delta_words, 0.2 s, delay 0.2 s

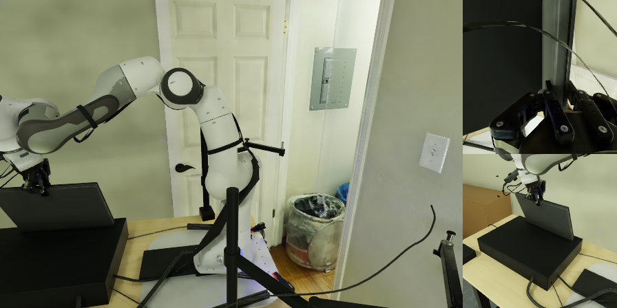R -625 435 821, -3 92 39, -8 -39 92, 23. Camera 643, 0 35 94, 100 0 0

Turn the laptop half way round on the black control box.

R right 8 down 25 near 36 tipaway 12 ccw 4 tipleft 3 close 23
